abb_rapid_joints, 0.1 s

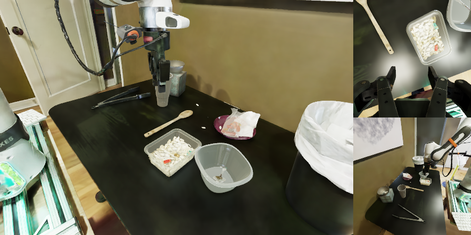R joints -12 -11 6 -150 -6 139 15, 419 -60 260, 0 -7 -100, -32 -95 7, 60. Camera 106 -499 496, 56 62 -55, 76 -64 6
MoveAbsJ [-12.4,-11.4,5.9,-150.4,-5.6,139.3,14.9], vmax, fine, tool0;
g_MoveTo 60.4;

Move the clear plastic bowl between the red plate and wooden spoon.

MoveAbsJ [-14.4,-4.5,3.7,-145.8,-6.2,141.9,11.8], vmax, fine, tool0;
g_MoveTo 60.1;
